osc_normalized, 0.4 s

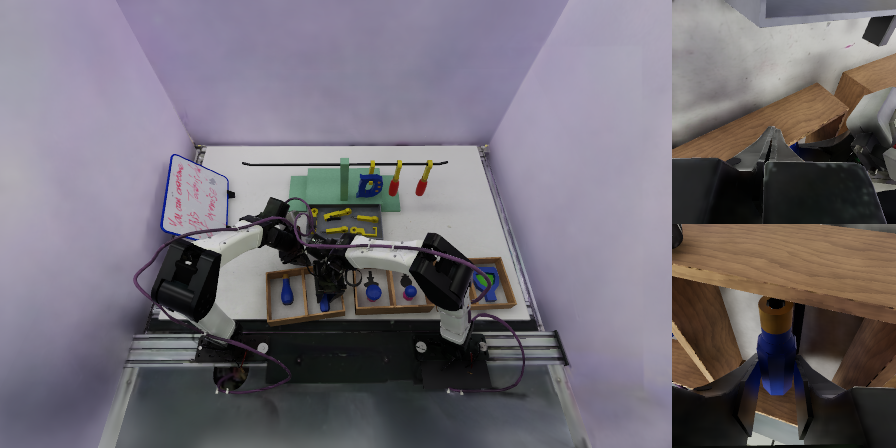R 138 51 28, -6 29 -95, 12 -95 -30, 27. L 242 100 53, 9 -56 -82, 11 -82 57, 0. Camera -165 7 950, 52 1 -86, 0 -100 -1

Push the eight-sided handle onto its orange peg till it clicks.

[0.000, 0.000, -0.001, 0.000, -0.003, -0.001, 1.00, -0.006, 0.002, -0.003, 0.007, 0.009, -0.011, 1.00]
